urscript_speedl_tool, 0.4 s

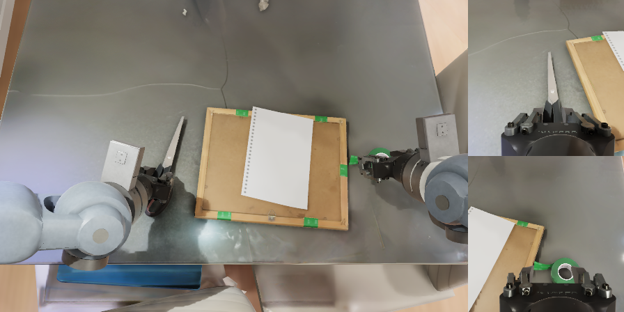R 277 803 377, -8 83 55, 99 -1 17, 59. L -110 842 358, 17 81 56, 96 0 -29, 30. Camera 867, 2 91 42, 100 -3 0

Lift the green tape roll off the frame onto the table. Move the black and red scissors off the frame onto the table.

speedl(in_tool([-0.004, -0.048, -0.006, -0.07, 0.05, 0.13]), a=5) # right
rq_move(150) # right
speedl(in_tool([-0.004, -0.002, 0.003, -0.01, -0.01, 0.01]), a=5) # left
rq_move(133) # left
